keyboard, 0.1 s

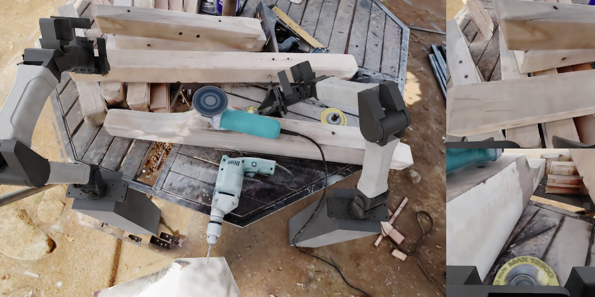R 155 861 524, -91 37 -19, -21 0 98, 35. L -394 687 584, 4 67 74, 100 1 -6, 74. Camera 901, 1 91 41, 100 -1 0

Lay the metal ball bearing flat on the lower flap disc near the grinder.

R> s1 x12
